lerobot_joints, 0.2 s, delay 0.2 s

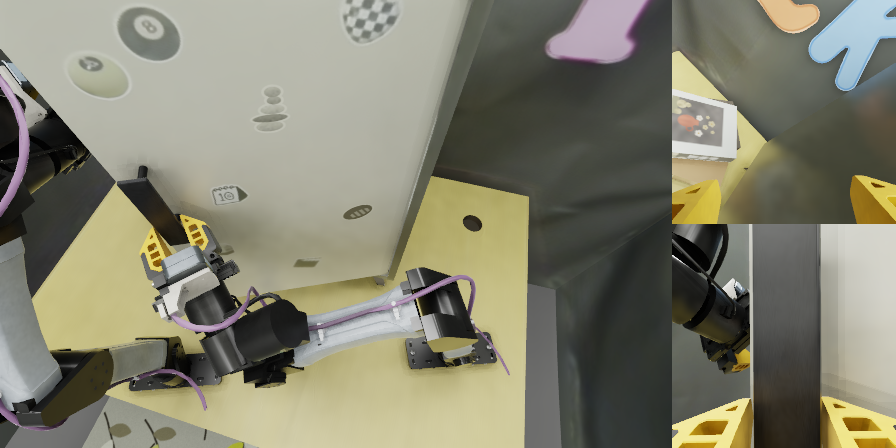R joints 97 109 91 73 58 -51, 89 155 485, 81 40 43, 43 -90 1, 30. L joints -4 73 121 -71 3 -41, 278 282 508, 92 -11 -38, 17 -76 62, 63. Camera -153 -39 889, 50 -3 -86, -7 -100 0
{"right_j1.pos": 96.5, "right_j2.pos": 109.5, "right_j3.pos": 91.3, "right_j4.pos": 73.0, "right_j5.pos": 58.2, "right_j6.pos": -51.0, "right_grip.pos": 32, "left_j1.pos": -3.8, "left_j2.pos": 72.7, "left_j3.pos": 121.4, "left_j4.pos": -71.0, "left_j5.pos": 2.8, "left_j6.pos": -41.4, "left_grip.pos": 67}

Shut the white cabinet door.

{"right_j1.pos": 89.1, "right_j2.pos": 118.6, "right_j3.pos": 103.6, "right_j4.pos": 75.3, "right_j5.pos": 61.0, "right_j6.pos": -57.8, "right_grip.pos": 0, "left_j1.pos": -3.8, "left_j2.pos": 72.7, "left_j3.pos": 121.4, "left_j4.pos": -71.1, "left_j5.pos": 2.8, "left_j6.pos": -41.4, "left_grip.pos": 68}
